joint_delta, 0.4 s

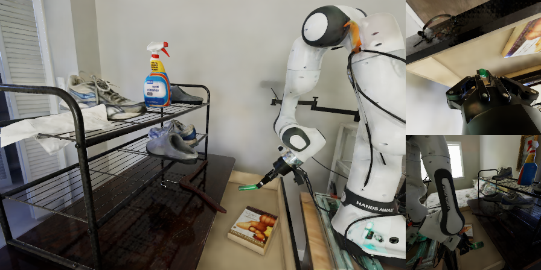R joints -12 18 -28 -157 125 141 -145, 312 -211 -32, 60 4 -80, 19 96 19, 23. Camera 287 674 436, 33 -90 -27, -93 -36 5

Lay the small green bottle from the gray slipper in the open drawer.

R493599509552533457484477
